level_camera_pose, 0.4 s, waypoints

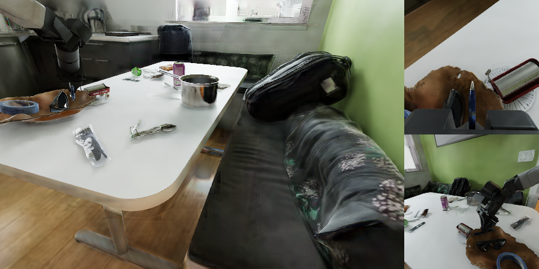R -463 222 700, -46 68 57, 84 14 52, 8. Camera 299, 2 48 87, 100 -4 0
R384556425454568557584514552008

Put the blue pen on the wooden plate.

R384561425454568557584514552000
